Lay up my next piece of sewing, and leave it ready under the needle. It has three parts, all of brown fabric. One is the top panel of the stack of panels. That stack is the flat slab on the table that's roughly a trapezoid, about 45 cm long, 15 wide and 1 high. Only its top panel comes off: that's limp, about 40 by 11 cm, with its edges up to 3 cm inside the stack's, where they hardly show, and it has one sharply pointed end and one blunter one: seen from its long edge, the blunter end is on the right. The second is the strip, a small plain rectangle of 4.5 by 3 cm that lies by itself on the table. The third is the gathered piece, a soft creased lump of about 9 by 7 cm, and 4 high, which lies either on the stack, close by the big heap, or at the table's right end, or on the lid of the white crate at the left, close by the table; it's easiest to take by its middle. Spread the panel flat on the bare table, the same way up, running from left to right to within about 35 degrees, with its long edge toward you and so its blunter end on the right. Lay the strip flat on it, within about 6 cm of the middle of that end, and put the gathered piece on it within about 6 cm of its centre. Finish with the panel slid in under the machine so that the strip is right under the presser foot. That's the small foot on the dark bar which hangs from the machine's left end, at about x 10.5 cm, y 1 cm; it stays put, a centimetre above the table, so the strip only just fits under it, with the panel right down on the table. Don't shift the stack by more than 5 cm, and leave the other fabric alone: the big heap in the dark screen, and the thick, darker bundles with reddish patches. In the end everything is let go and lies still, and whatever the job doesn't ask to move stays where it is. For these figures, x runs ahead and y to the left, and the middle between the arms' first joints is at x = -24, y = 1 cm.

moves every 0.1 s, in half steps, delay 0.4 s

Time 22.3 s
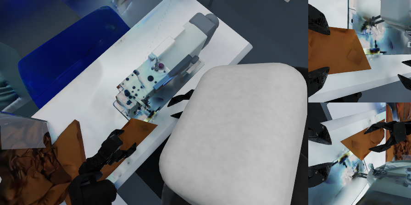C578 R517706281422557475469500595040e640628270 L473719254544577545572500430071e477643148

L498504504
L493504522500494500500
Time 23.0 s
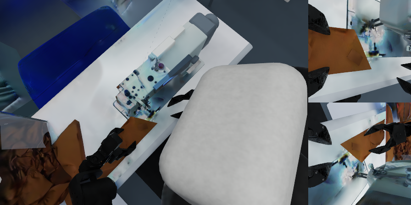C578 R517706281422557475469500595040e640628270 L472719257543577546573500432071e477645150

L485502544500488500500
L487502535500492500500
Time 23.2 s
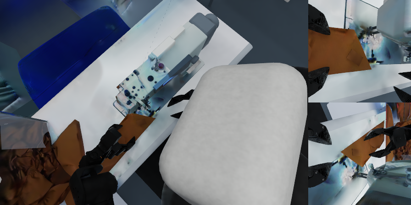C578 R517706281422557475469500595040e640628270 L471719261541577548576500435071e477647154

L491502529500494500500
L491502529500494500500
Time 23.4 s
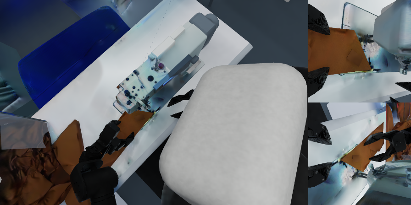C578 R517706281422557475469500595040e640628270 L469719267539577550579500439071e478649157

L491502526500494500500
L491502526500494500500
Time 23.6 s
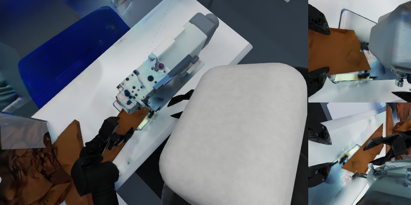C578 R517706281422557475469500595040e640628270 L468719271537577551581500442071e478651161

L493502519
L495502512500496500500
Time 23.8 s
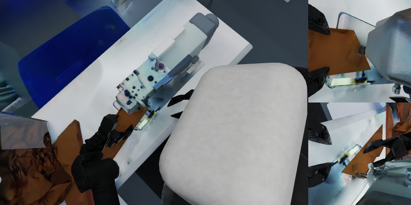C578 R517706281422557475469500595040e640628270 L467719274536577552582500443071e478652163

L497504505
hold
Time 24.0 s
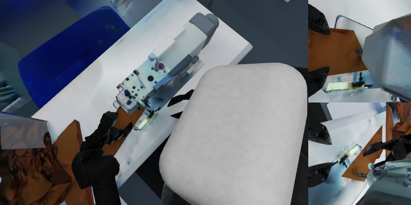C578 R517706281422557475469500595040e640628270 L466719276535577553583500445071e478652166

hold
hold
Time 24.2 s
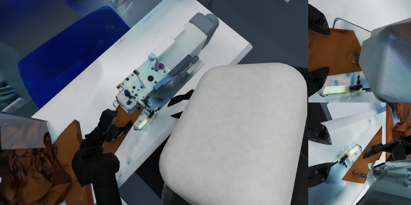C578 R517706281422557475469500595040e640628270 L466719278535577553584500446071e478653167

hold
hold
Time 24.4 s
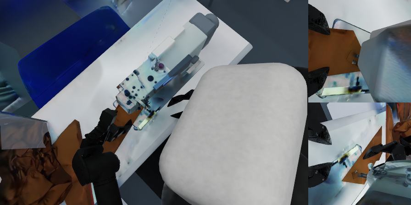C578 R517706281422557475469500595040e640628270 L465719279534577554584500446071e478653168

hold
hold
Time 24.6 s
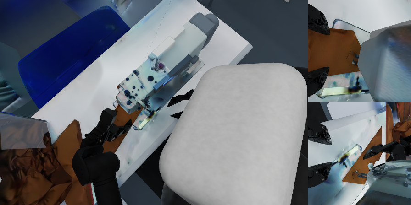C578 R517706281422557475469500595040e640628270 L465719279534577554584500446071e478653168

L499490498
L497478497
L495446491
L490420482
L477404461
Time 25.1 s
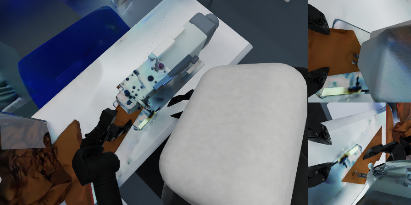C578 R517706281422557475469500595040e640628270 L465719279534577554584500447071e478653168

L466400442
L470426450
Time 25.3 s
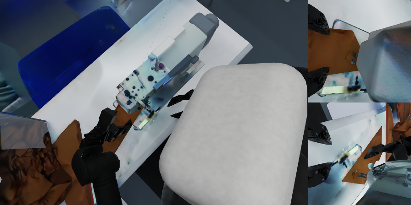C578 R517706281422557475469500595040e640628270 L465716278534577553585499447071e478653167

L477450467
L493476482
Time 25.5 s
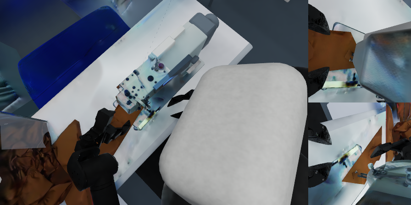C578 R517706281422557475469500595040e640628270 L464708276534577553585499447071e477652164

L498490494
L502496499
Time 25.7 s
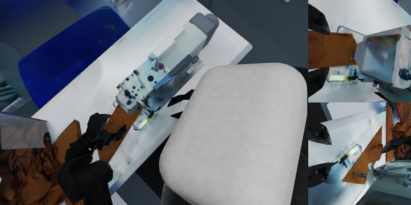C578 R517706281422557475469500595040e640628270 L461699270534577553585500447071e475649160

hold
hold
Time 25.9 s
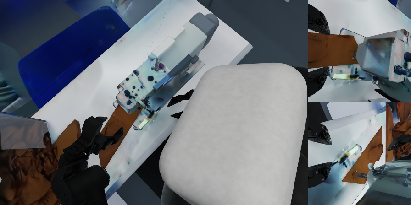C578 R517706281422557475469500595040e640628270 L459695267534577554585500447071e474648158

hold
hold
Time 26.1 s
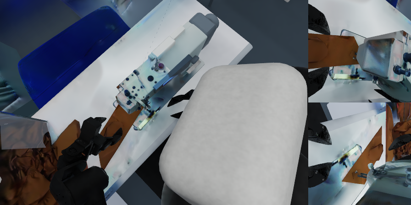C578 R517706281422557475469500595040e640628270 L459695267533577554585500447071e474648157

hold
hold
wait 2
